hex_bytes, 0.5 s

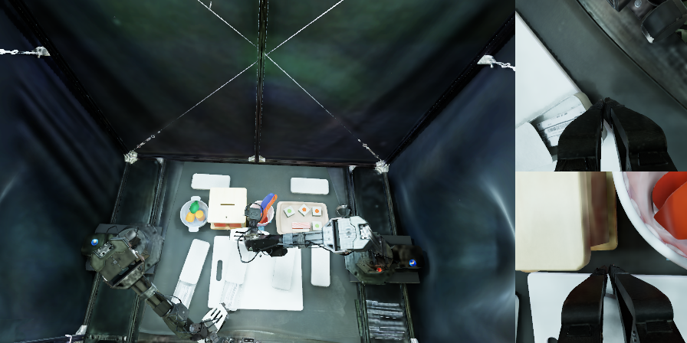R -34 1196 292, -23 88 42, 96 26 -2, 0. L -92 1203 -20, 49 86 13, -60 44 -66, 0. Camera 1234, 2 90 43, 100 -2 0

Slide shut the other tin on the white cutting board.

6797BE76085B6D6752FFF801802800800800800FFF
